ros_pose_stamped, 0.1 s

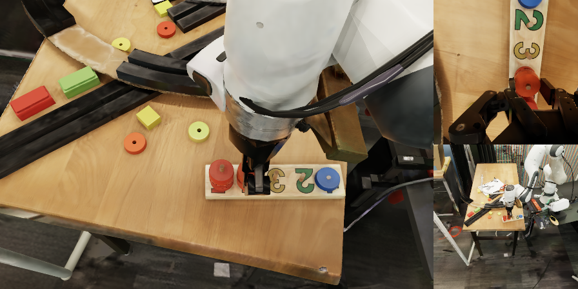R 471 178 55, -1 0 -100, -2 100 0, 37. Camera 519 388 544, 0 -46 -89, -100 -1 0
pose: {position: {x: 0.4709, y: 0.1778, z: 0.0546}, orientation: {x: 0.010, y: -1.000, z: 0.001, w: 0.007}}
gripper: {position: 0.0370}

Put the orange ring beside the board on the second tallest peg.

pose: {position: {x: 0.4734, y: 0.1792, z: 0.0488}, orientation: {x: 0.010, y: -1.000, z: 0.000, w: 0.000}}
gripper: {position: 0.0204}
